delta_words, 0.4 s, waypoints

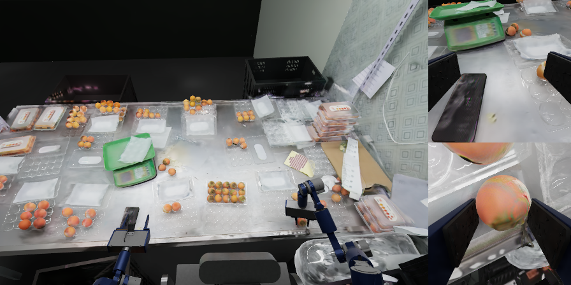R 475 1169 464, 26 96 -10, 92 -28 -28, 48. L -350 1064 440, -2 37 93, 100 4 1, 86. Camera 1200, 1 76 66, 100 -1 0

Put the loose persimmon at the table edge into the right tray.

R left 2 up 5 away 1 tipaway 0 close 6
